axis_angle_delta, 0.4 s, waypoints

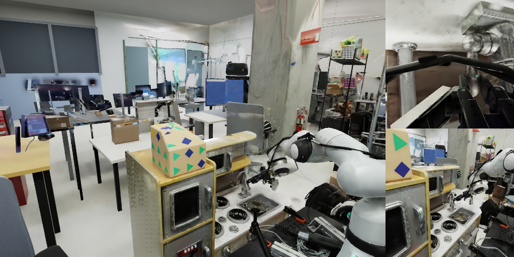R 772 -280 93, 72 43 -55, -44 89 12, 21. Camera -202 808 853, 81 -52 -26, -54 -84 0

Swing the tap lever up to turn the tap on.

position: -1.0 -0.1 0.3; rotation: 0.62 0.74 0.28 1.1; gripper: 3.5
